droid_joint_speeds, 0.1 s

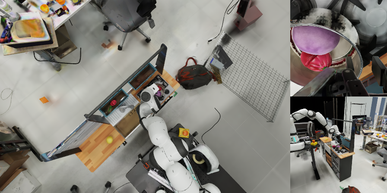R joints -3 66 -21 -80 4 158 33, 716 -288 98, 17 -32 -93, 73 68 -9, 32. Camera 509 -46 1499, 14 -12 -98, -66 -75 0

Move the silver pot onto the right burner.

[-0.01, 0.09, -0.01, 0.09, 0.01, 0.01, 0.02, 0.65]
